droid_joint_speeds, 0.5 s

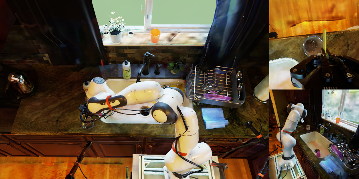R joints 20 32 44 -106 5 139 57, 274 626 140, -29 35 -89, 12 94 32, 6. Camera -267 269 1423, 52 3 -86, 5 -100 0

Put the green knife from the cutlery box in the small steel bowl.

[0.11, 0.13, -0.09, -0.03, -0.04, 0.17, -0.01, 1.00]
